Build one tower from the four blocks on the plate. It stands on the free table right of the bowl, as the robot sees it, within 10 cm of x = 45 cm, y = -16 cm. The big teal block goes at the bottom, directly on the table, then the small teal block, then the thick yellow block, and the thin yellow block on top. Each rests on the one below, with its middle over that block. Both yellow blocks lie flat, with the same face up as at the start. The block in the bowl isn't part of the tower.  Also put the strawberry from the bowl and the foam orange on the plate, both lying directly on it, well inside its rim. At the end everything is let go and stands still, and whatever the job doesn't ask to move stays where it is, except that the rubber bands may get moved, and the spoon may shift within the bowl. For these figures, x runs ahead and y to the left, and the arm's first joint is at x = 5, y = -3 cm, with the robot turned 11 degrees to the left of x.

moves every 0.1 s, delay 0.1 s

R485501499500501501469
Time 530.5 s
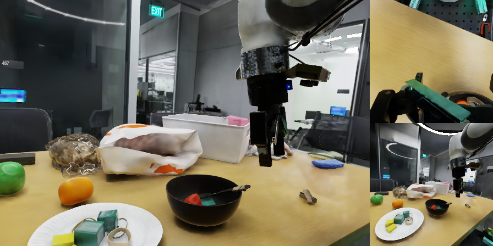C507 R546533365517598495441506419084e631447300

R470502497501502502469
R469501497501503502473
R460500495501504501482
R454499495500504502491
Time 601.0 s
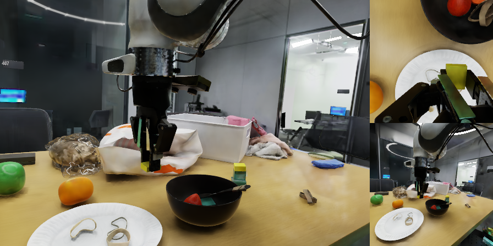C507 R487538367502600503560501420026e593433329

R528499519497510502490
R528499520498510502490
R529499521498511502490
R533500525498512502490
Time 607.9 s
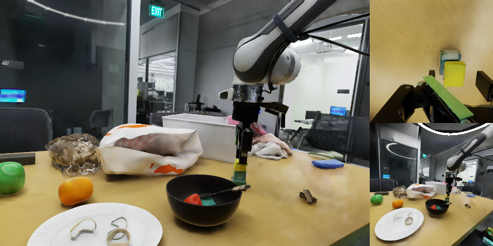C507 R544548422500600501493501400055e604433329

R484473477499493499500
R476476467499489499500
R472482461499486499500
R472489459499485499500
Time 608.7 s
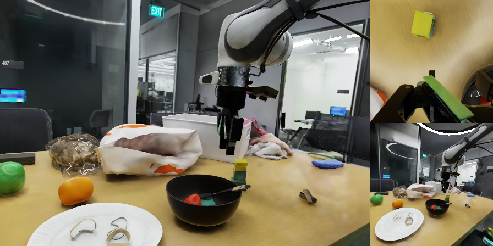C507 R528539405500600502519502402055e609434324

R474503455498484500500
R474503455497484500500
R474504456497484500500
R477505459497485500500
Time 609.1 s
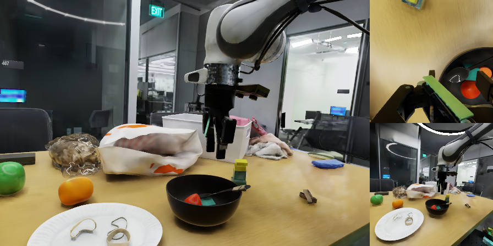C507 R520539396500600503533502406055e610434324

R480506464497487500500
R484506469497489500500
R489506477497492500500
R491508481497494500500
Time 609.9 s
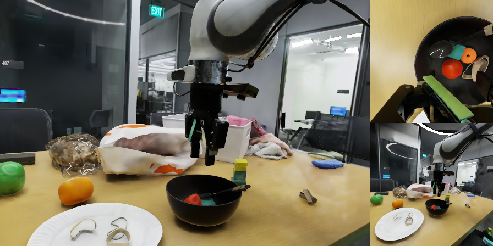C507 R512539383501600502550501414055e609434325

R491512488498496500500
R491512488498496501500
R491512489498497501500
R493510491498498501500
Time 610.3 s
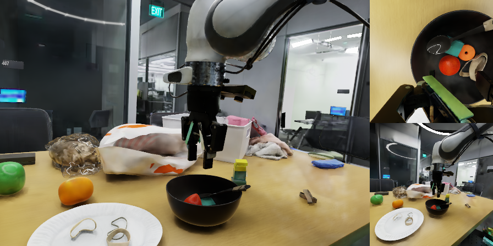C507 R510541380501600502554501416055e609434325

R495509493
R496508495
R496508495
R496508495
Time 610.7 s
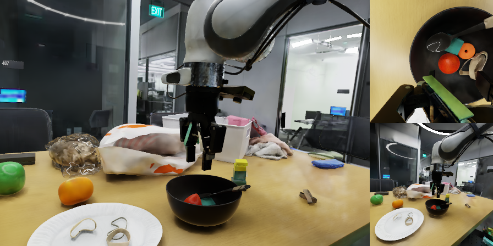C507 R510541380501600502554501416055e608434325

R498507496
R499505499
R500503501
R501501502
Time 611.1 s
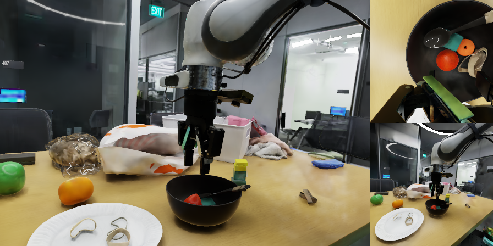C507 R509543378500600500555500416055e607434326

R502499502
R501499502
hold
hold
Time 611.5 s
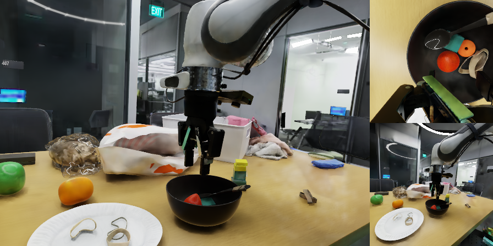C507 R509543379500600500554500416055e607434326

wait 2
R499512497
R497525495
R498532494
R498534495
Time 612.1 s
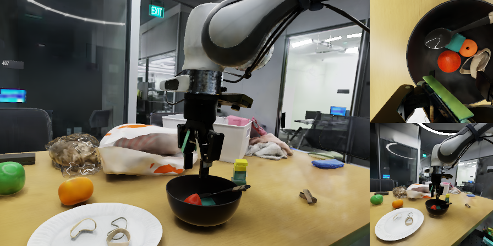C507 R508547378499600501555501416055e605434326

R499530497
R498525499
R499522499
R499520499
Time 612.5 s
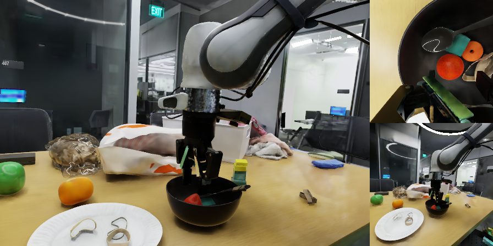C507 R508555378500600500555500417055e601433328

R499515499
R500514500
R499513500
R500513500
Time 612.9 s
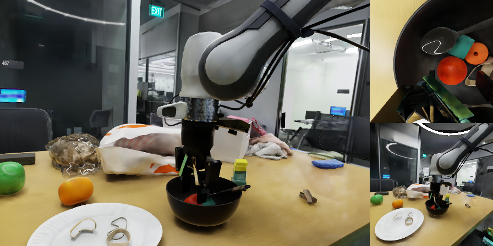C507 R508559377500600500555500417055e598433329

R500510500
R500510500
R500510500
R500511500
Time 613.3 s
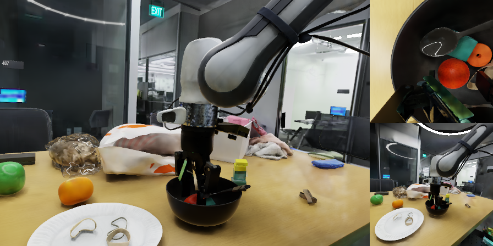C507 R508562378500600500555500417055e596433330

R500511500
R500509500
R500506500
R500504500
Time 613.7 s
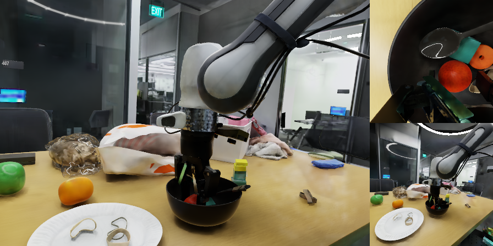C507 R508564378500600500555500417055e595433331

R500503500
R500502500
hold
hold
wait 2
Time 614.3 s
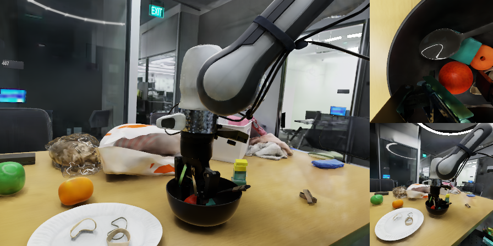C507 R508565378500600500555500416055e594433331

hold
hold
hold
R499500498500500500460
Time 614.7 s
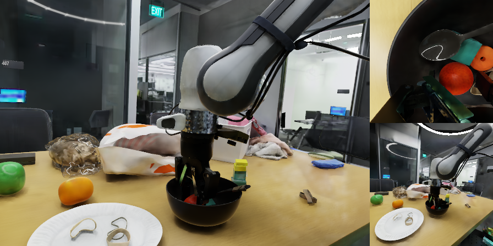C507 R508565378500600500554500416055e594433331

R499500498500500500460
R500500499500500500460
R500500500500499500460
R500500500500499500460
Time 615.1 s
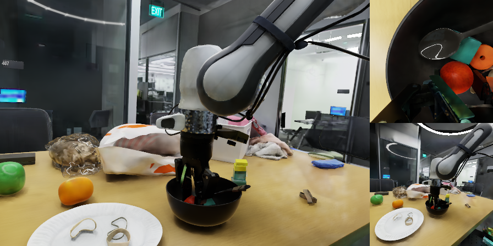C507 R508565377500600500554500416042e594433331

R500500500500499500460
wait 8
R501485500
R501470500
R499449500
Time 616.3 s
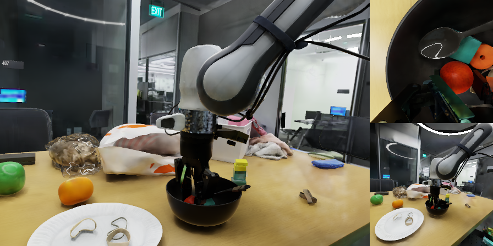C507 R508564377500600500555500416042e596433331

R497431499
R485436494
R474449489
R466465484
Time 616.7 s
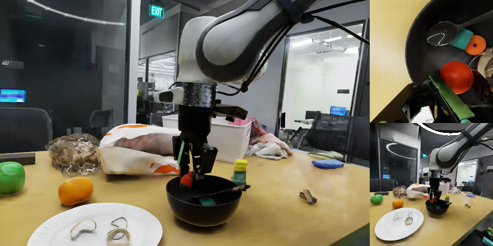C507 R505549378498600501556502417042e601433328

R460479481499502497490
R455488481498503497490
R452493482498504497490
R450498483497504496490
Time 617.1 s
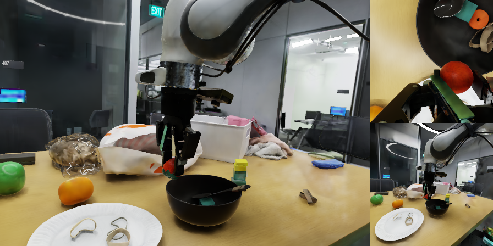C507 R492542373497600502557504418042e597433329

R449500483497504496490
R450501484497503496490
R450504484497503497490
R450508483498503497490
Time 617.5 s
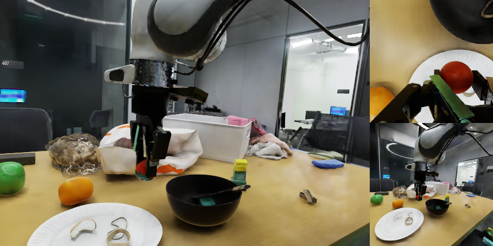C507 R478543368498600502557503418042e586433332

R463506487498504497490
R465512488498504497490
R466517489498504498490
R469526490498503498490
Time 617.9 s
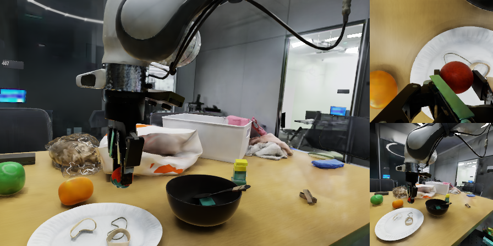C507 R469547365499600501557502418042e576435335

R472530492499503499490
R478528494499503499490
R484525496499503499490
R488519498500503499490
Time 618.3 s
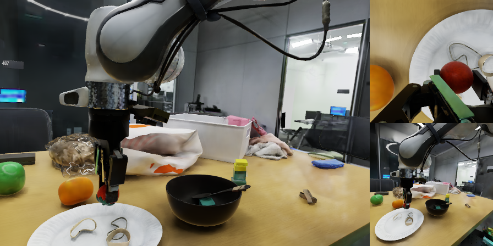C507 R464556363500600500557500418042e568438337

R490515499500503500490
R491512499
R493507499
R494506499
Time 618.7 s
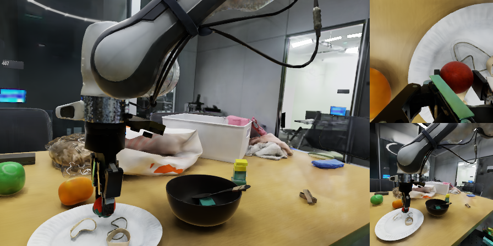C507 R463561363500600500556500417042e564439338

R495506499
R495505499
R496507499
R496508499
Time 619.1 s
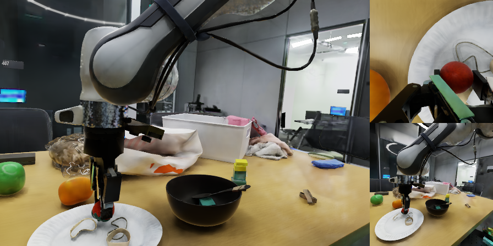C507 R462563363500600500556500417042e563440338

R497507499
R497505499
R497502499
R498501499
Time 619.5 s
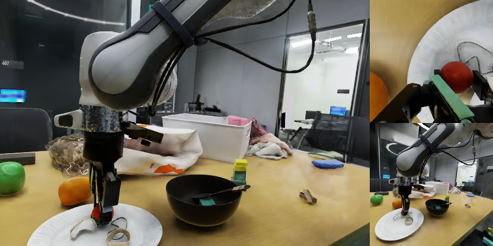C507 R462565363500600499556500417042e562440339

R498501499
R498501499
R498501499
R498501499
hold
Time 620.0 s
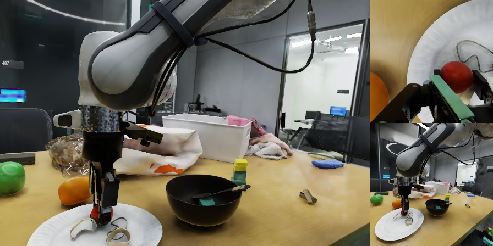C507 R461565362500600500555500416042e562440339

hold
R499501502
R499501502
R499501502
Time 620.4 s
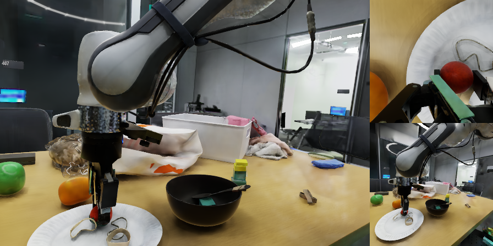C507 R461565362500600500554500416042e562440339

R499501502
R500501502
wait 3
R500501501500500499540
R500501501500500499540
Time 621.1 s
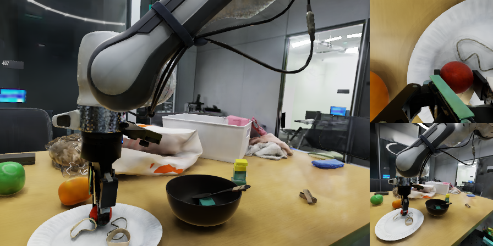C507 R461565362500600500554500416042e562440339

R501501501500500499540
R501499501500500500535
R500496500500500500527
R500494500500500501519
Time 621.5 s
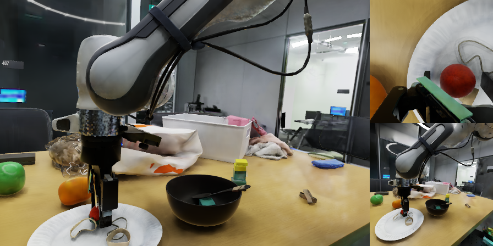C507 R461566363501600500554500416074e561441339

R501495499500500500510
R502496499
R503497499
R503497499
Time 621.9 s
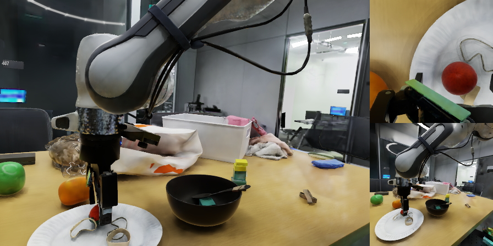C507 R460566363500600500554500416084e561441339

R503497498
R503497498
R503498498
R503499498
R502500499
R502501499
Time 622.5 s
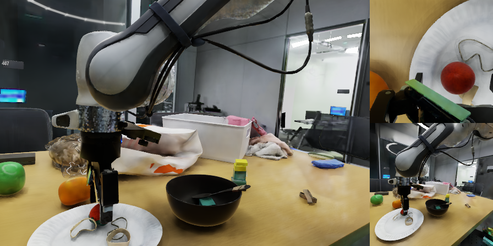C507 R461565363501600500554500416084e561441339

R501501499
R501495499
R501489499
R500474499
R499462499
R496459501500505501500
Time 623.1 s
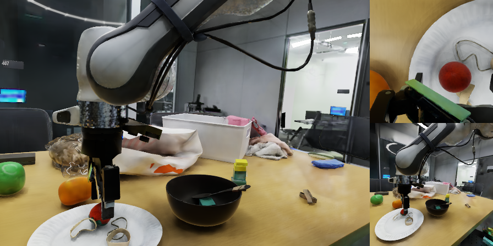C507 R462561363501600500554499416084e563440338

R493461503500510501500
R490469506499517501500
R486476509499521501500
R482482514499524500500
